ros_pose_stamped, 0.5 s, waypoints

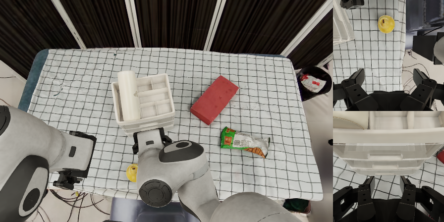R 439 64 157, 54 15 -83, 28 -96 0, 46. L 318 244 290, -4 -1 -100, -100 1 4, 85. Camera 281 -10 861, 36 4 -93, 9 -100 -1
right_pose: {position: {x: 0.4388, y: 0.0644, z: 0.1568}, orientation: {x: -0.946, y: -0.134, z: -0.293, w: 0.039}}
right_gripper: {position: 0.0456}
left_pose: {position: {x: 0.3183, y: 0.2440, z: 0.2896}, orientation: {x: 0.703, y: -0.711, z: -0.013, w: 0.019}}
left_gripper: {position: 0.0850}

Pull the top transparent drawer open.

right_pose: {position: {x: 0.4718, y: 0.0773, z: 0.1488}, orientation: {x: -0.946, y: -0.138, z: -0.289, w: 0.041}}
right_gripper: {position: 0.0460}
